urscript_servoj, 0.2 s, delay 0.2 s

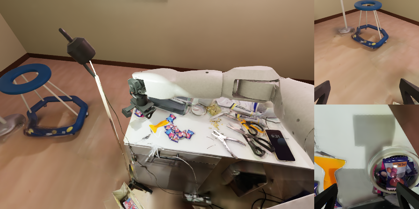R joints -58 -49 74 87 19 -35 81, 614 -267 70, 1 -7 -100, 100 3 0, 77. L joints -32 4 3 -127 4 26 1, 440 249 87, 93 0 -36, -1 -100 -2, 89. Torso joints -345. Base. Head -40 48. Camera 185 8 697, 51 -43 -74, -64 -76 0
servoj([-1.0160, -0.8536, 1.2942, 1.5140, 0.3299, -0.6167, 1.4101]) # right
rq_move(36) # right
servoj([-0.5569, 0.0741, 0.0530, -2.2150, 0.0627, 0.4604, 0.0148]) # left
rq_move(2) # left
set_torso([-0.345])
set_base([0.000, 0.000, 0.0000])
set_head([-0.7026, 0.8394])

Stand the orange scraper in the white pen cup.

servoj([-0.9766, -0.9140, 1.2941, 1.6456, 0.3297, -0.8028, 1.4147]) # right
rq_move(34) # right
set_base([0.000, 0.000, -0.0001])
